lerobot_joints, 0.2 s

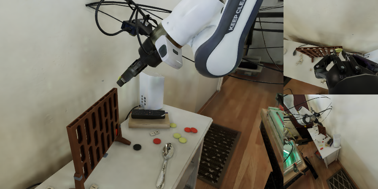R joints 39 18 -36 -150 -11 211 -160, 587 50 291, 70 2 -71, 2 -100 -1, 30. Camera 327 560 507, 32 -85 -42, -93 -36 0
{"j1.pos": 38.8, "j2.pos": 18.2, "j3.pos": -35.8, "j4.pos": -150.1, "j5.pos": -10.7, "j6.pos": 210.6, "j7.pos": -160.4, "grip.pos": 35}

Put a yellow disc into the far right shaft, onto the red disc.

{"j1.pos": 38.4, "j2.pos": 21.1, "j3.pos": -35.7, "j4.pos": -147.4, "j5.pos": -12.7, "j6.pos": 211.2, "j7.pos": -158.1, "grip.pos": 0}
